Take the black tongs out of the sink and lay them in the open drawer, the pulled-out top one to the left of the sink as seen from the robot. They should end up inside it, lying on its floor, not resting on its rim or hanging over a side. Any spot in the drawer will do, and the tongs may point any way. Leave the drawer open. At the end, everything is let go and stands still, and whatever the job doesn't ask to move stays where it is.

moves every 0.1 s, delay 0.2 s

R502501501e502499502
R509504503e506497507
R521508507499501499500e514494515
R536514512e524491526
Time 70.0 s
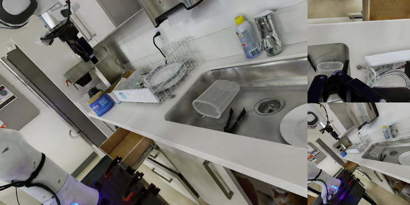C522 R424512432489597521440477577089e342441337

R551521515498501498500e535489537
R566529517497501498500e546488548
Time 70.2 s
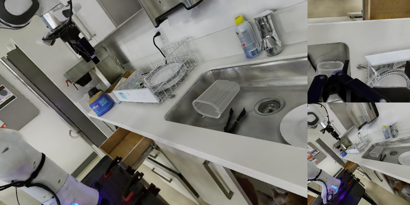C522 R426513433489597521441477577089e343441339

R578538519495500497500e557490556
R588548519494500497500e568495562
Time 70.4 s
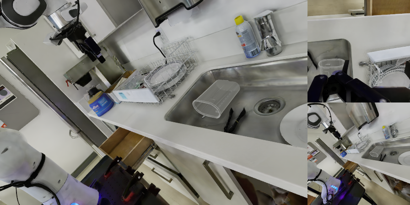C522 R431516435490597521441477578089e347440342

R595559518494499497500e577502565
R599570515494499497500e583510567
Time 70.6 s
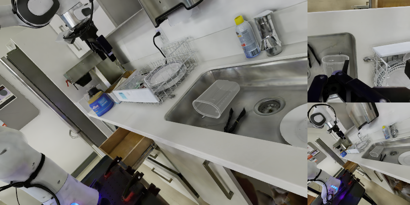C522 R441522437492598520442479579089e353438349

R602581509493498497500e588520566
R601591504493498497500e591531563
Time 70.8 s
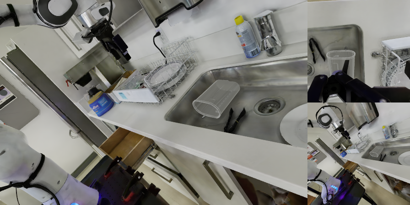C522 R454530439494598518442482580089e363438357

R598600499493497497500e592542558
R571572499494497498500e567535540
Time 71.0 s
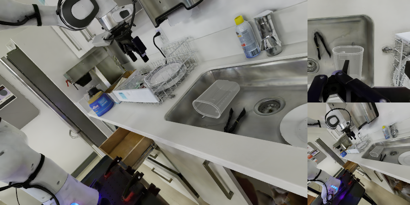C522 R467542440495599515442485580089e375440366

R566577496495497498500e566542535
R564582492495497497500e564548531
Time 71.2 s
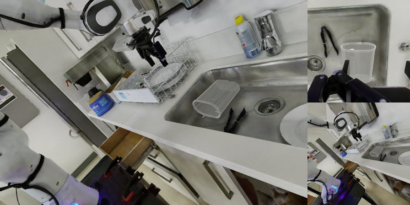C522 R480557438496599512442488580089e387445374

R565596486495496497500e567558528
R562609479495496497500e569567525
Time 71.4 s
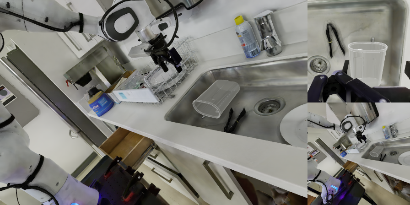C522 R488569437497600509441491580089e396451379

R555614475495495498500e567573521
R547611474496495498500e560575515
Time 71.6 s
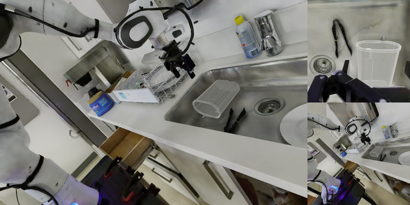C522 R496582434498600506440494580089e405458383

R538600475497495499500e550571510
R530586478498495499500e541565505
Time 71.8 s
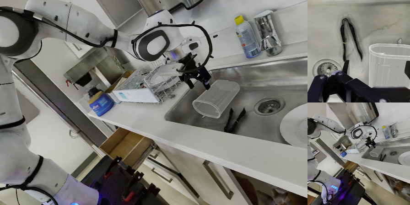C522 R502600429499600504439496579089e414467386

R524570482498496499500e531555502
R520553487499496498500e523544500
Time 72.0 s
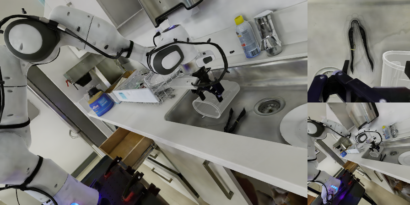C522 R506616424499600502438498578089e421477387

R516534493499497498500e515530499
R513517498500497499500e509518498
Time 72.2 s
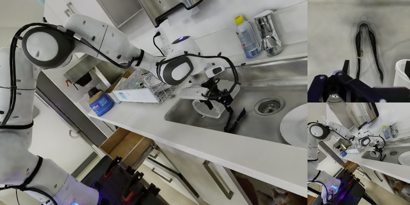C522 R508627420499600500437499578089e425485388

R510505501
R509499502
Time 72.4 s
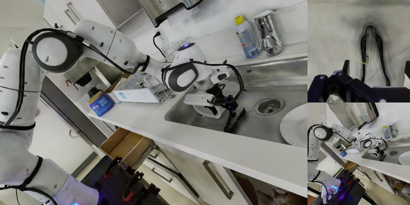C522 R509633419499600499437500577089e427489388

R507498501
R505499501
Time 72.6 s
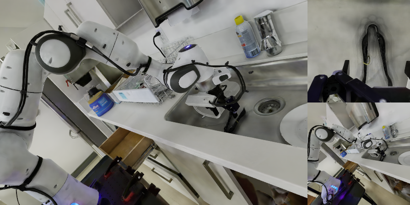C522 R510634419499600499436500577089e428491388

R504499500
R503500500
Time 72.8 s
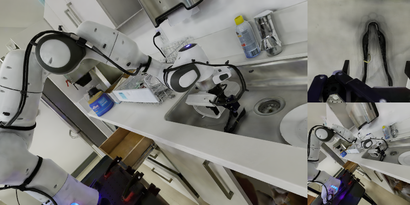C522 R511633419500600500436500577089e428491388

hold
hold
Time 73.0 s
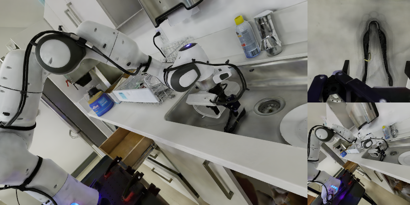C522 R511633419500600500435500576089e428491388

hold
hold
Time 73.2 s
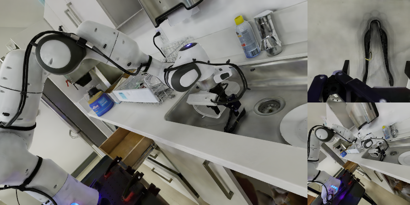C522 R512633419500600500435500576089e428491388

hold
hold
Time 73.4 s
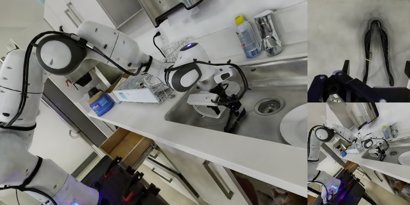C522 R512633419500600500435500576089e429491387

hold
hold
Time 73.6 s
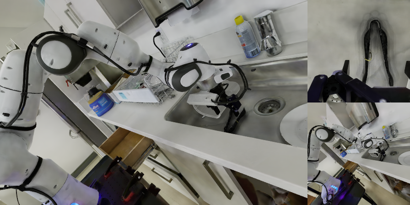C522 R512633419500600500435500576089e429491387

R504504501500500500460
R509507503500500500460
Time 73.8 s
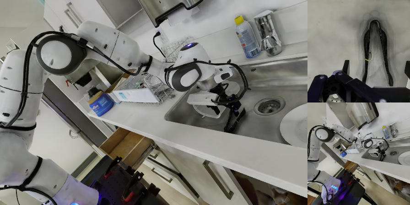C522 R512633419499600500435500576089e429491387

R515513505500500499460
R519517506500500499460
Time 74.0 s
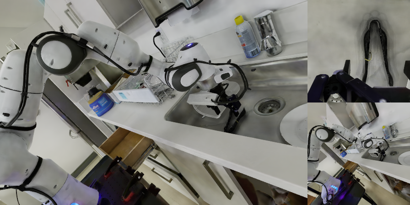C522 R512634419499600500435500576082e429492387

R519521506500500499461
R517523505500501500470
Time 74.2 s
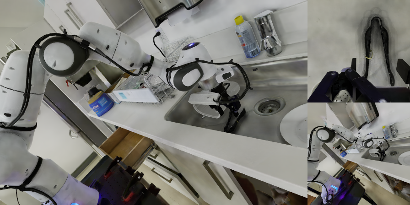C522 R514635420499600500435500576064e429494388

R513518504500501500479
R510517503500501500488
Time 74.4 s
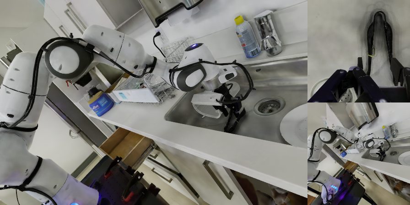C522 R516637421500600500435500576046e430497388

R508514503
R506512503
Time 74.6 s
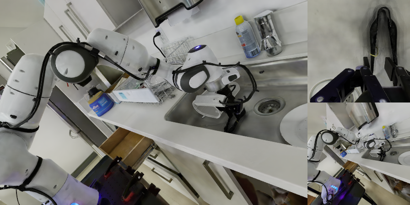C522 R517640421499600500435500576030e431501388

R505511503
R503511502
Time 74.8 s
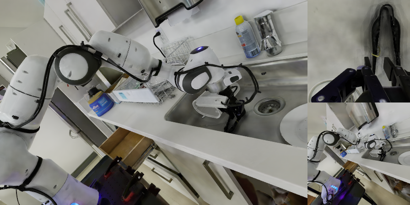C522 R518642421499600500435500576029e432503388

R503509502
R502508502
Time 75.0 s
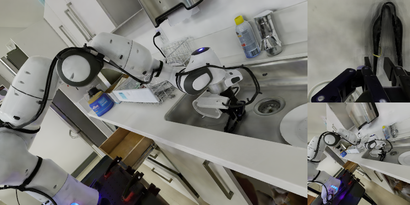C522 R518644421499600500435500576029e432505388

R502507502
R502506502500501499495
